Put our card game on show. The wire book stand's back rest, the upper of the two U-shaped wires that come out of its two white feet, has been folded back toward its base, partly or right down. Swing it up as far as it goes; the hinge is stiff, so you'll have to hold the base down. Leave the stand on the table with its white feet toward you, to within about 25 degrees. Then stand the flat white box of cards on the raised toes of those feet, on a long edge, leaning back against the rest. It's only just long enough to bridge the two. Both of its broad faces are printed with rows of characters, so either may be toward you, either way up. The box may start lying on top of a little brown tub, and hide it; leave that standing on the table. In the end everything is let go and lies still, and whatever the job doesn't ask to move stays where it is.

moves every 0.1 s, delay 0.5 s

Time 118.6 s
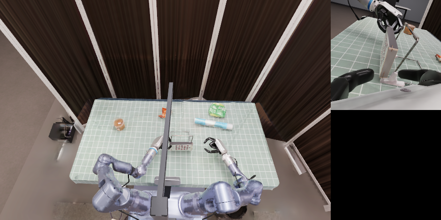C556 R561790374403523507502479598034e598739290 L504794379591541498500505600016e415733328

R502500501
hold
hold
hold
L500500499500500500516
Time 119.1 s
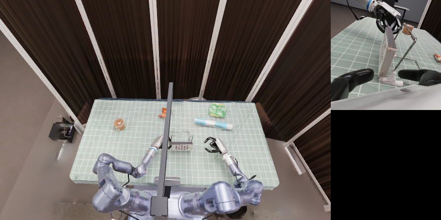C556 R562790375403523508503479598034e598739290 L503794379591542498500505600016e415733328

L500500499500500500516
L500501500500500500510
hold
hold
hold
L499500498500495500508
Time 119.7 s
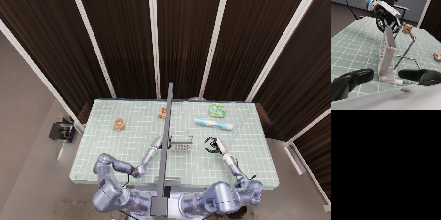C556 R563790375403523508503479598034e599739290 L503794379591542498500504600018e415733328

L497499497500491500508
L498498499499488499509
L498497502500487499507
L499497503500486499508
L498498505500486500506
L499498506500489499505e521506503
L501498506501493499500e516499508
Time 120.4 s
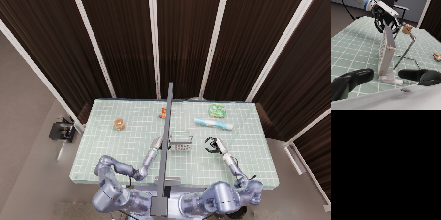C556 R563790375403523508503479598034e598739290 L501795379590544506491504600025e417736326

L501497506
L502498505
L497497502
L492496497e495492506
L482493496500500500507e486488507
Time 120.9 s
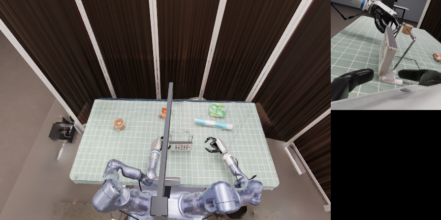C556 R563790375403523508503479598034e598739290 L500795381587543525470505595031e425742324

L476490497500501501507
L471487498
L473486498
L477487499
L484490500
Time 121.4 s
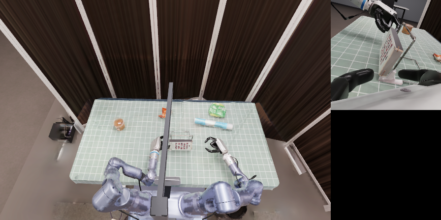C556 R563790375403523508503479598034e598739290 L498794381586543526469505595033e426740326

L481485499
L476477497
L483483499
L494493501
hold
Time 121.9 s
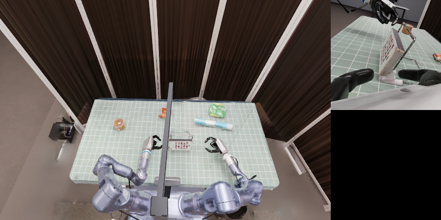C556 R563790375403523508503479598034e598739290 L485789380586544526469505595036e414734327

hold
hold
hold
hold
hold
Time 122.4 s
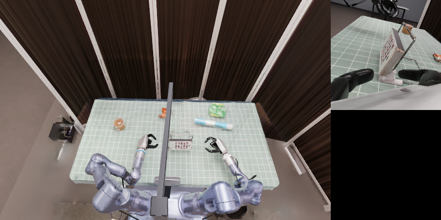C556 R563790375403523508503479598034e598739290 L478783379586544526469505595036e408729326

hold
hold
hold
hold
hold
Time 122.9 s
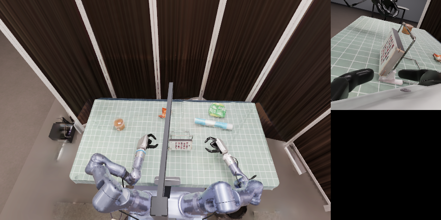C556 R563790375403523508503479598034e598739290 L479783379586544526469505595036e408729326

hold
hold
hold
hold
hold
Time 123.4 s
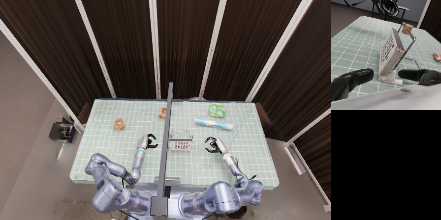C556 R563790375403523508503479598034e598739290 L479783379586544526469505595036e408729326

done
